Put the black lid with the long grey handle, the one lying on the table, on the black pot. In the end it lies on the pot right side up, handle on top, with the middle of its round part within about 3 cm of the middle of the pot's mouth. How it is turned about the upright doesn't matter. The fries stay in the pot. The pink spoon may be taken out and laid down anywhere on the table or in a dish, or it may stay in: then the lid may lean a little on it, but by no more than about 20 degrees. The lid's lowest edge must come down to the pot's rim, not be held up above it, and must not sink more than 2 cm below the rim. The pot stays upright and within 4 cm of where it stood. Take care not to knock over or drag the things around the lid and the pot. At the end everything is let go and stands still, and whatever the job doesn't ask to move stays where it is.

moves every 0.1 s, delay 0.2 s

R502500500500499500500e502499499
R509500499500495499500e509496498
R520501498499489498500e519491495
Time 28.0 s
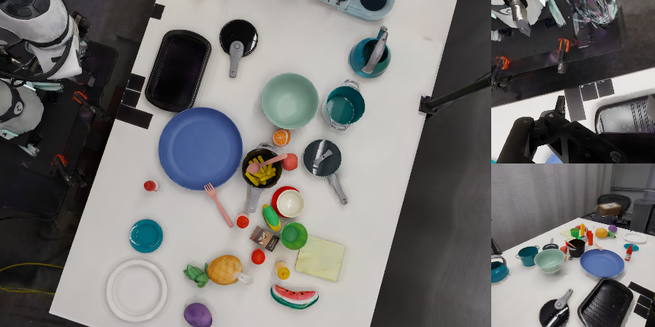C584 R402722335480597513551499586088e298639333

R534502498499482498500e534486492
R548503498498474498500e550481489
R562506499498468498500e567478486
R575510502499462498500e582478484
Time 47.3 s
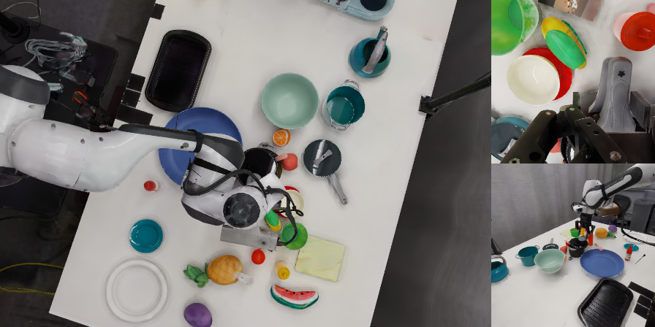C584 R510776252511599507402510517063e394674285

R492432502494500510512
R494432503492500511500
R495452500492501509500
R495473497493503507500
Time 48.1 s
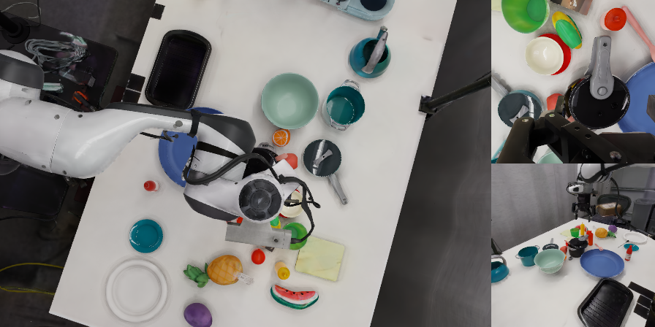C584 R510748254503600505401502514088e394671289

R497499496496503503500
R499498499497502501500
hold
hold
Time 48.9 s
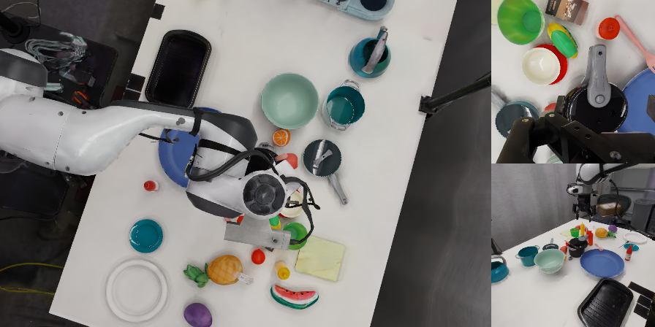C584 R509749252499600500401499517088e395671290

hold
hold
hold
hold
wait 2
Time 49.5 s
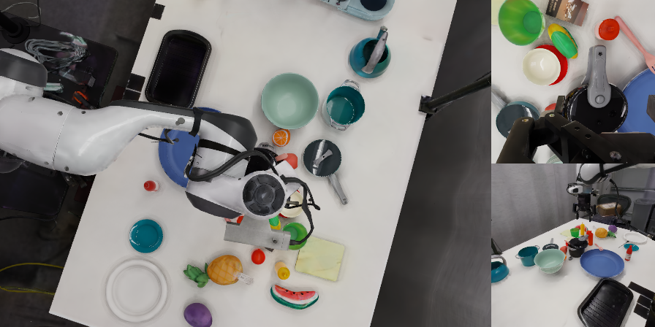C584 R509749252500600500401500517088e395671290

hold
hold
hold
hold
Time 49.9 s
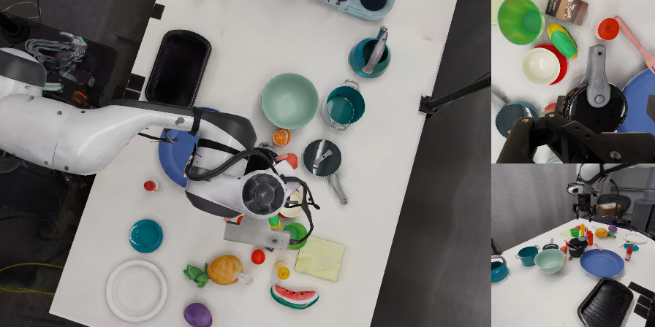C584 R508749252499600500401500517088e394671290

hold
hold
hold
hold
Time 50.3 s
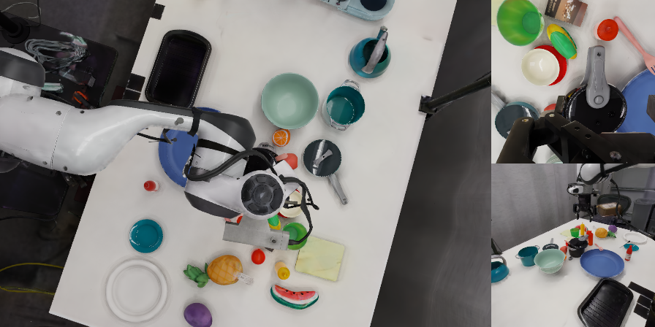C584 R508749252500600500401500517088e394670290

done
